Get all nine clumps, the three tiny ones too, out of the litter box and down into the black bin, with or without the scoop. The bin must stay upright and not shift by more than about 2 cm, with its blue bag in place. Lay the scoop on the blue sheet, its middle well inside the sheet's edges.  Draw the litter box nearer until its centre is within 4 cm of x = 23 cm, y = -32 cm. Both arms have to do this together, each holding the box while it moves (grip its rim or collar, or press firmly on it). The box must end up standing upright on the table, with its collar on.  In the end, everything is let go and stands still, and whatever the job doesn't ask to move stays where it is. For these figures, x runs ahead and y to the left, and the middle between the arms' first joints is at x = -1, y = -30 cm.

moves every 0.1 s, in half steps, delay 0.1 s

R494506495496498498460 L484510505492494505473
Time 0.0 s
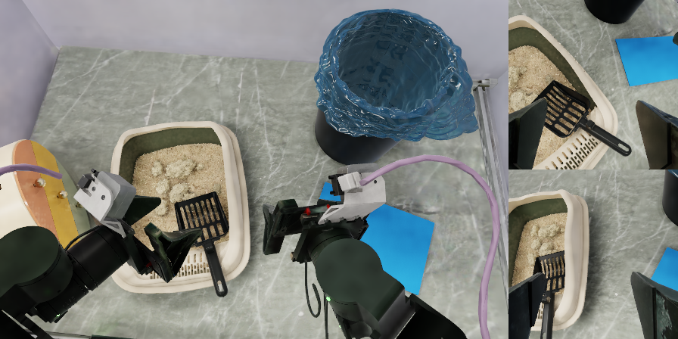C570 R517626284474541588595526516086 L473628279563533570578473443086

R489512491492496495460 L469518511487488509473
R474526480479494488470 L449528518477480516481
R459534469468490483500 L436528526472476521500
R444532461462486483500 L430522526472474523500
R444532455458486484500 L428518526472474523500
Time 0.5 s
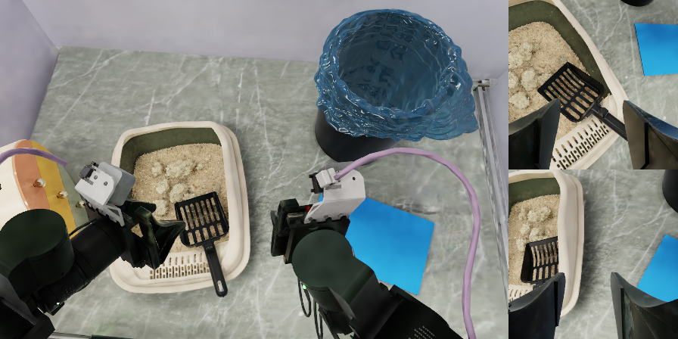C570 R514632282476552582597519517046 L466635281554547570584473454060

R449536450456488482500 L426524523470474525500
R451540448456488480500 L426526521470474527500
R451542446454488480500 L424526521470474527500
R453542444454488480500 L423526519470476527500
R455540444454488480500 L422524521470476527500
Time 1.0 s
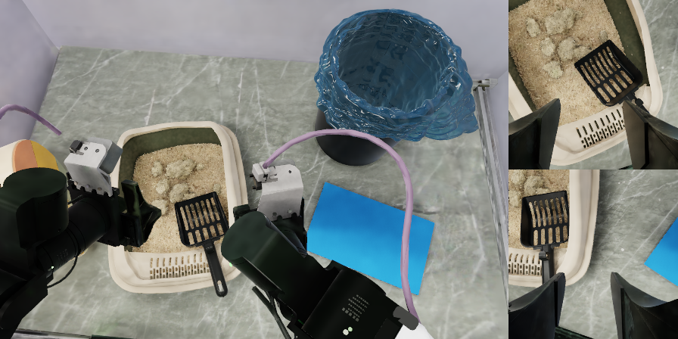C570 R504641275478574563597511522046 L454642286534568565594478474060

R455540442454488480500 L424524521470476527500
R455538440454488480500 L423524519470476529500
R457538440454490478500 L423524519470474529500
R457538440454490478500 L425530517468474529500
R458538437454488476500 L427536516467472531500
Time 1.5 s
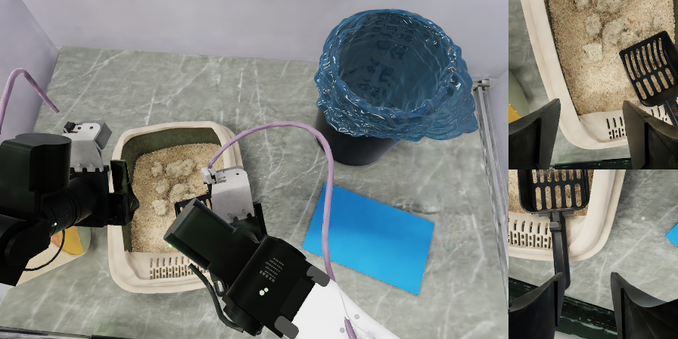C570 R493650268485591540596504528046 L441649290512584552599490493060

R467544439454488476500 L441546509465470531500
R473548440454488476500 L454554504465468531500
R490532451466492483500 L468534501478476522500
R499530462479496488500 L480510500489482515500
R503526470490498495500 L488486501501490508500
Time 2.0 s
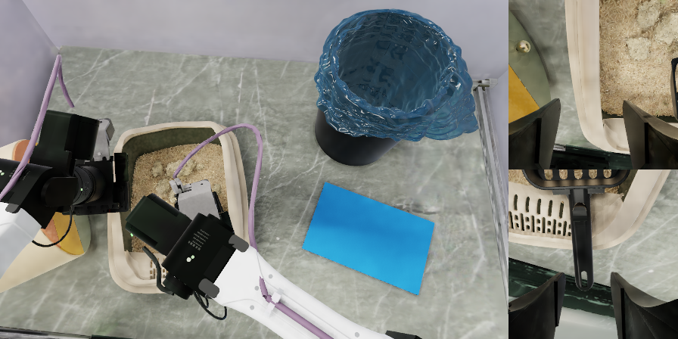C570 R486661262494599516594500533046 L432661292491594533599507508060

R500528476494498497500 L492480503502492504500
R500524480 L496480502502496502500
R493516487 L496480502
R491514491 L496484504
R495520490 L498490500
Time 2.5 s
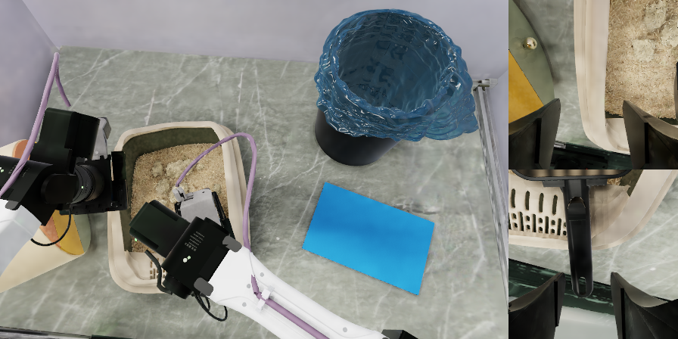C570 R487666259497599512594498534046 L431660292488594532599508511060

R495518490 L498496498
R493514491
R491512493
R493512491
R493506491
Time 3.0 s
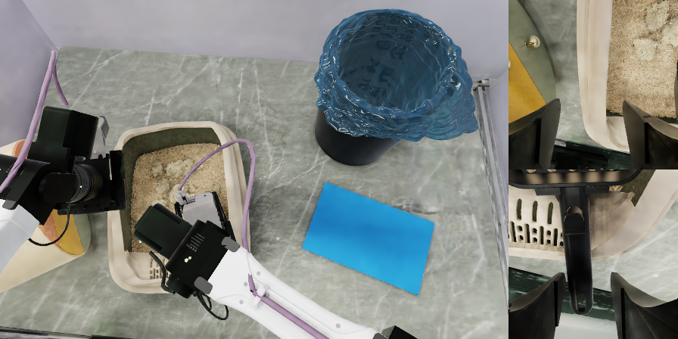C570 R487671259498599512594498534046 L431659292488594532599509511060

R495500490
R493494491
R495494490
R497494490
R497494490
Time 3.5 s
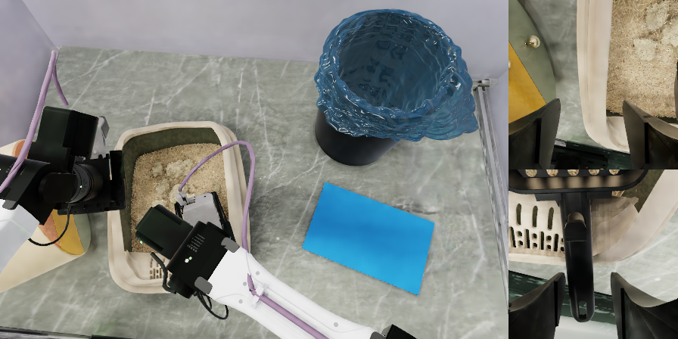C570 R486672259497599512594498534046 L431659292488594532599509511060

R497494490
R497492492
R500492496
R502492500
R502492500
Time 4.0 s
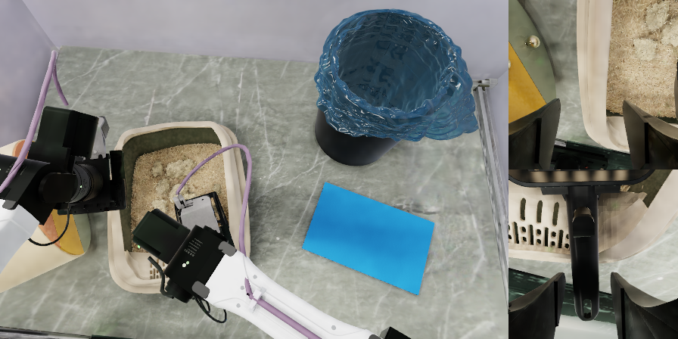C570 R486672258497599512594499535046 L431659292488594532599509511060

R502492500
R502492500
R502492500
R502494500
R502494500
R504496500
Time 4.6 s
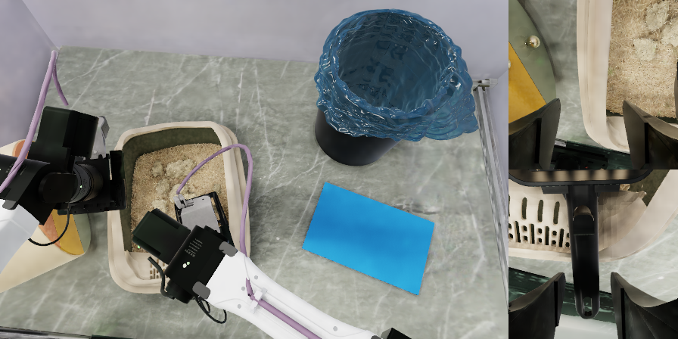C570 R486672258497599512594499535046 L431659292488594532599509511060

R504500500
hold
hold
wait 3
R497500506500500500460
R493500511500500500460
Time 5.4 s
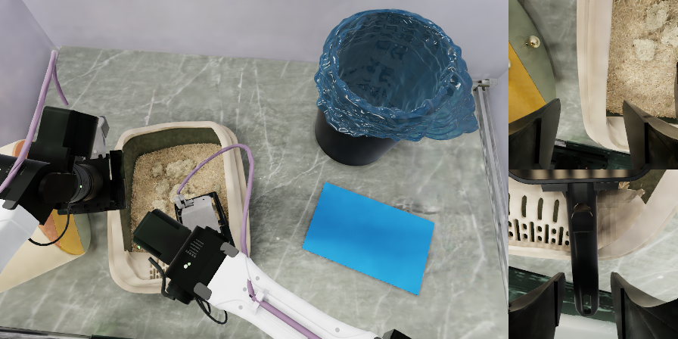C570 R486671258496599512594499535040 L431659292488594532599509511060

R493500511500500500466
R493500511502500502478
R491500509502500502478
R491500509502500502478
R491490511506498503490
R489480511512496505490
R485456511527492512490
R481430512540486519490
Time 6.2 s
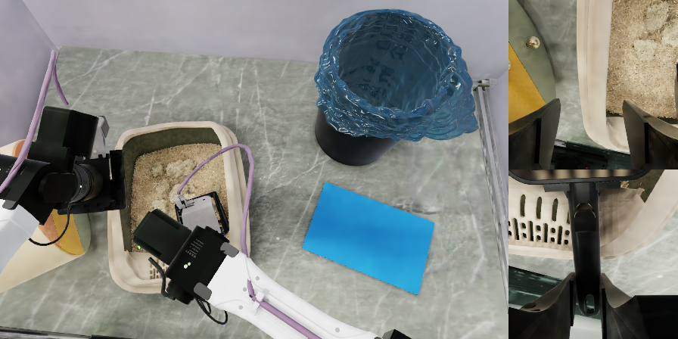C570 R486671258497599512594499535022 L431659292488594532599509511060

R483410512552482524490
R485402513557480527490
R510424523552482522490
R533448529546486516490
R551476532533494509490
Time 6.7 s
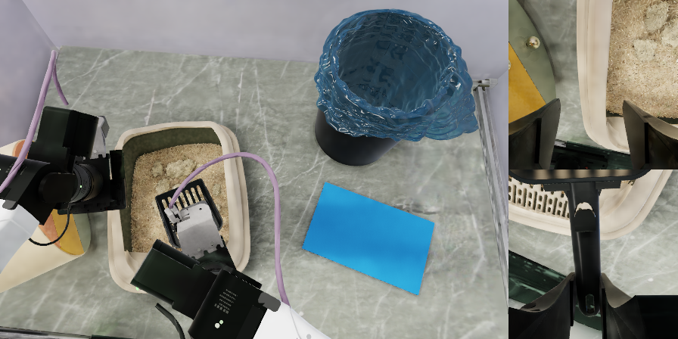C570 R488656256482592534590502543022 L431659292488594532599509511060

R557488531525500506490
R557492533518504504490
R561494535514506503490
R563496535512506503490
R565496530512506503490
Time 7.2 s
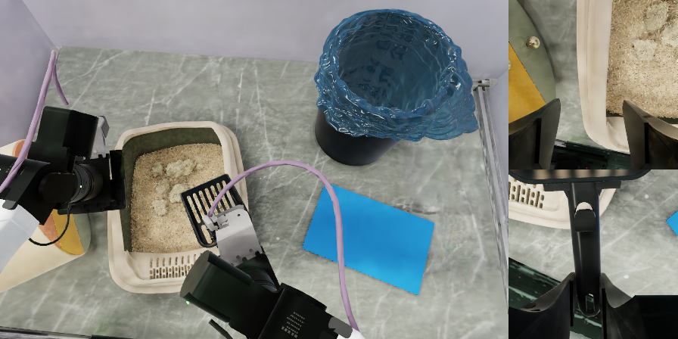C570 R501654256480589541591501542022 L431659292488594532599509511060

R565498526512504503490
R564498524510504501490
R562502525508504501490
R562506525508504501490
R564516521506504501490
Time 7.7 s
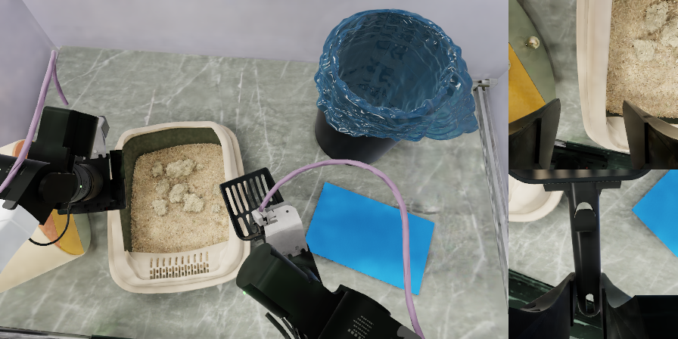C570 R516653258483588544593500536022 L431659292488594532599509511060

R562520519506502501490
R558522519506502501490
R556524519506500503490
R554530519506500503490
R554532521506500503490
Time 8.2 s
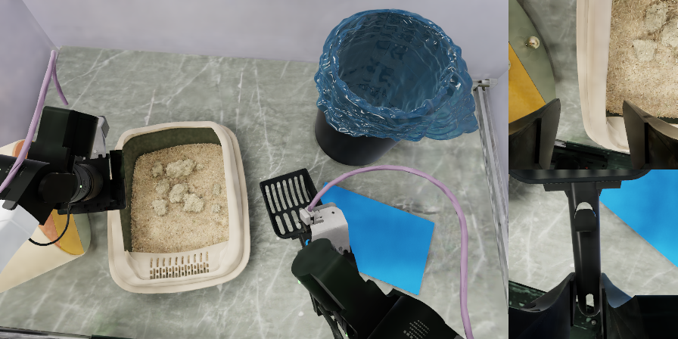C570 R532657258486588545595499530022 L431659292488594532599509511060

R550534522506500501490
R548536524506500501490
R548538524506498501490
R550538524508498503490
R550536524508498503490
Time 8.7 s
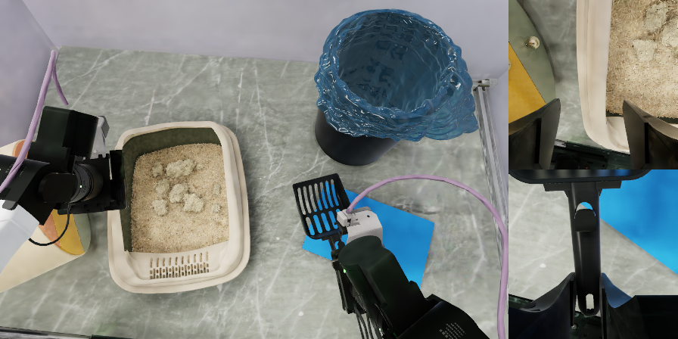C570 R545664258489589545597499525022 L431659292488594532599509511060

R550534526508498503490
R550534526508498503490
R552536526508496501490
R552538526508496501490
R552536526510494501490
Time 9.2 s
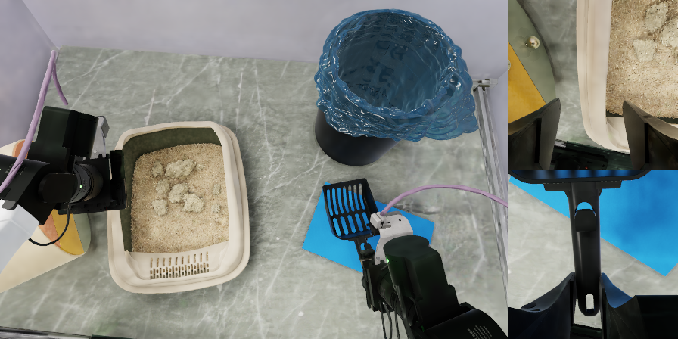C570 R558672258491589545598500519022 L431659292488594532599509511060

R553538528510496501490
R553540528510494501490
R532526527510492501490
R523528528510490501490
R515532529510490499490
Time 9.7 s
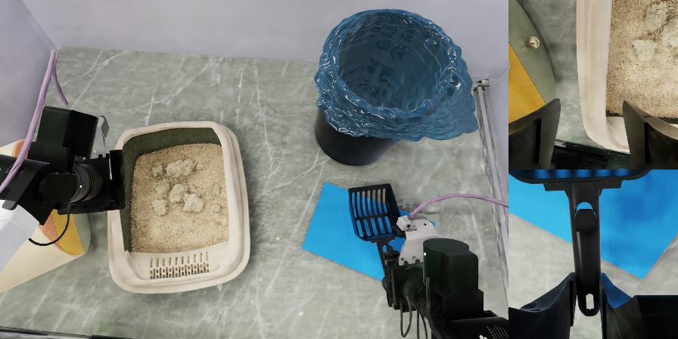C570 R569679258494589546599500514022 L431659292488594532599509511060

R514540527508492499490
R512532523506494499490
R506528526508494499490
R502524528508492501490
R502526524508494501490
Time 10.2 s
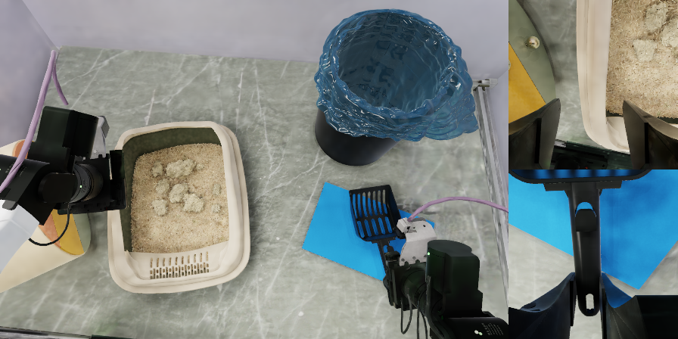C570 R571684259493588547599500515022 L431659292488594532599509511060

R502528520506494499490
R502524520506494499490
R500524522506494499490
R500524522506494499490
R502520520506496499490
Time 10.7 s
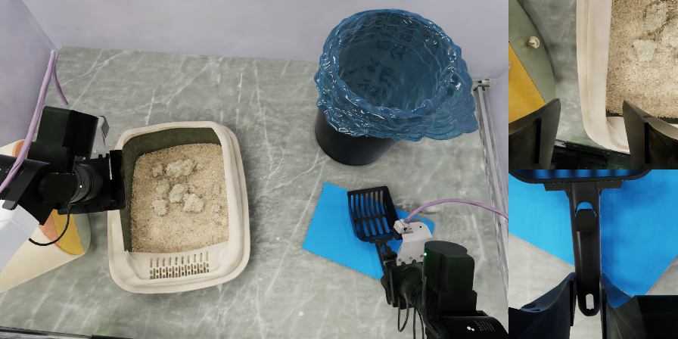C570 R572688259492588547599500516022 L431659292488594532599509511060

R502514518506496499490
R502508518506496501490
R502506518504496500490
R501508516
R499508514
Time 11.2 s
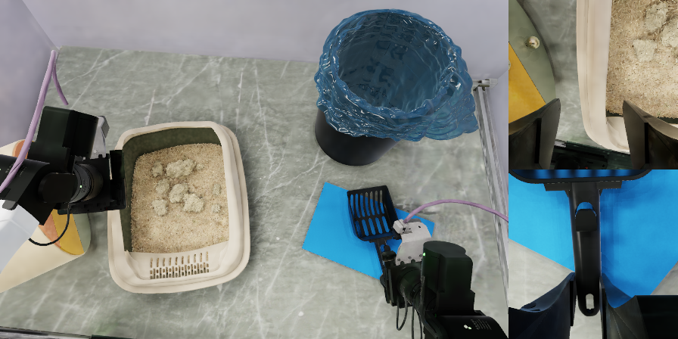C570 R572690260492588548599500516022 L431659292488594532599509511060

R499506514
R499502510
R501500506
hold
hold
